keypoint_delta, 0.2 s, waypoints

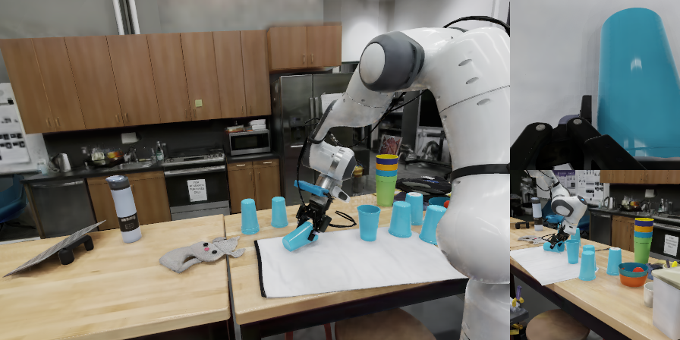R 137 457 797, -52 81 -27, -47 0 88, 68. Camera 494, -2 25 97, 100 9 0

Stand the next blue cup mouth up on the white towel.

R499501501487503537524503466
